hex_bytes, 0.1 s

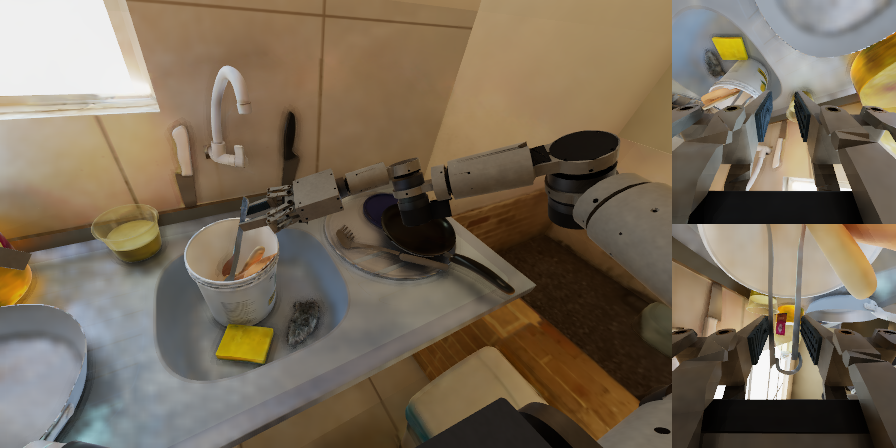R -142 335 418, -92 36 -13, 17 11 -98, 34. L -374 265 224, 9 85 52, -99 5 9, 23. Base. Head -24 39. Camera 484, 5 63 78, 100 -8 0

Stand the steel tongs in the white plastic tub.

800800800800800800478800800800800800800B06800800800800800
